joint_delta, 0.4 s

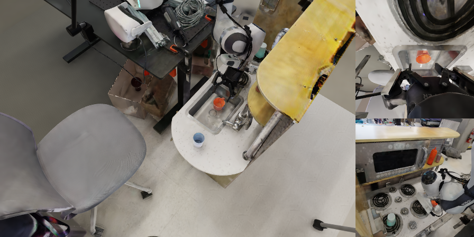R joints 9 61 -12 -104 -53 153 140, 560 -91 8, 2 -51 -86, 100 7 -1, 77. Camera 802 -668 934, -30 34 -89, 74 67 0

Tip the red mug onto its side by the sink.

R491530500526499518504501
